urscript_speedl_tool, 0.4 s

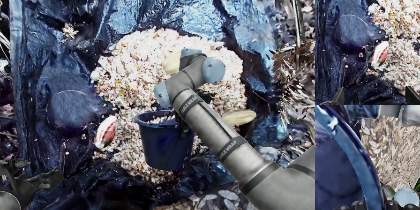R 99 786 148, -7 59 -81, 36 -74 -57, 19. L -328 600 0, -7 91 41, 99 -1 17, 88. Camera 1057, 0 95 32, 100 0 0

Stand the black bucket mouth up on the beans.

speedl(in_tool([-0.057, -0.014, -0.019, 0.78, 0.23, -0.12]), a=5) # right
rq_move(254) # right
speedl(in_tool([0.070, 0.055, 0.268, -0.09, -0.18, 0.34]), a=5) # left
rq_move(0) # left
